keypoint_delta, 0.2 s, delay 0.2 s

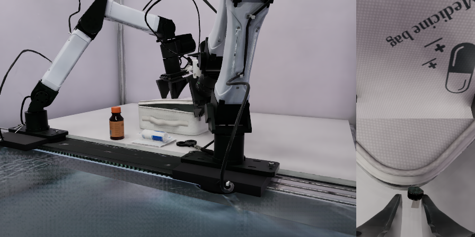R 66 150 896, -20 52 83, 96 -6 27, 11. L -29 130 1068, 21 97 10, 43 0 -90, 85. Camera 237, 0 19 98, 100 0 0

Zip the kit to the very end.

R520500511454499472438497485 L496514499488504490486503499
